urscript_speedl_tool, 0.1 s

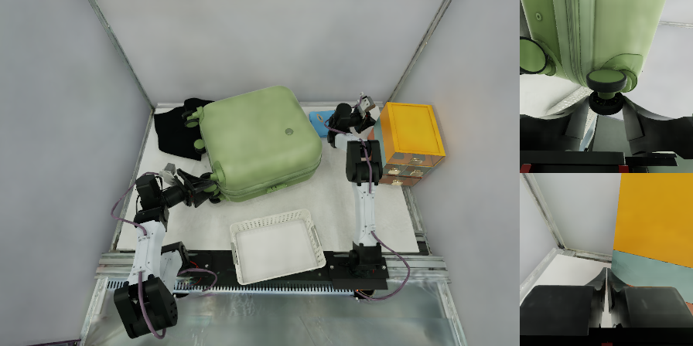R 456 854 726, 98 1 19, 19 -4 -98, 0. L -192 772 387, 73 26 63, 19 -97 18, 54. Camera 956, -3 87 49, 100 3 0

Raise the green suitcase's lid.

speedl(in_tool([-0.013, -0.029, -0.036, 0.38, -0.04, -0.06]), a=5) # right
rq_move(255) # right
speedl(in_tool([0.027, 0.106, -0.012, -0.11, 0.09, 0.00]), a=5) # left
rq_move(214) # left
